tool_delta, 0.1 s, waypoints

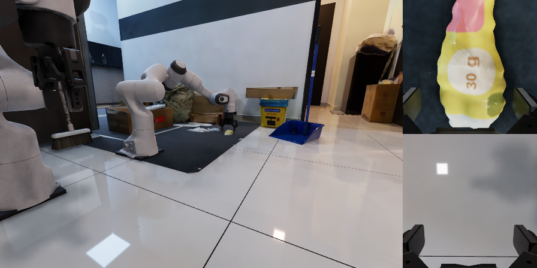R -271 31 353, 1 100 0, -87 0 49, 85. L 217 319 1412, -1 100 -3, 91 0 -41, 85. Camera 347, 0 24 97, 100 0 0

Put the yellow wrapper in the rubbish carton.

L508504507500503500499
